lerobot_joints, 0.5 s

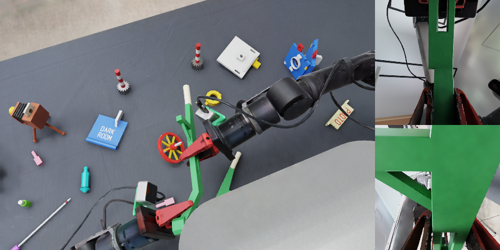R joints 26 135 -46 -8 -22 96, 309 10 257, -5 93 -36, -26 -36 -89, 25. L joints 6 125 -48 61 -31 -117, 222 51 269, 2 -93 36, 24 35 90, 18. Camera 169 79 783, 37 -16 -91, -40 -92 0
{"right_j1.pos": 25.8, "right_j2.pos": 135.5, "right_j3.pos": -46.5, "right_j4.pos": -8.2, "right_j5.pos": -22.0, "right_j6.pos": 95.9, "right_grip.pos": 26, "left_j1.pos": 6.3, "left_j2.pos": 125.0, "left_j3.pos": -48.1, "left_j4.pos": 60.7, "left_j5.pos": -31.3, "left_j6.pos": -117.4, "left_grip.pos": 19}

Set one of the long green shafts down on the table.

{"right_j1.pos": 25.8, "right_j2.pos": 135.5, "right_j3.pos": -46.6, "right_j4.pos": -8.0, "right_j5.pos": -22.0, "right_j6.pos": 95.7, "right_grip.pos": 0, "left_j1.pos": 6.3, "left_j2.pos": 125.0, "left_j3.pos": -48.1, "left_j4.pos": 60.7, "left_j5.pos": -31.4, "left_j6.pos": -117.3, "left_grip.pos": 33}
